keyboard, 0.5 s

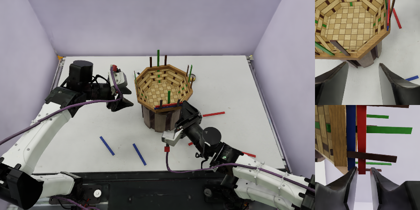R 102 662 429, -55 2 83, -4 -100 0, 18. L -96 635 447, 89 37 26, 23 12 -96, 44. Camera 927, 1 84 55, 100 -1 0

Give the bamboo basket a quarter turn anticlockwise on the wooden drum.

R> d7 f9 s27 k12 q3 j8 x1 L> a57 f1 w108 k25 q14 l1
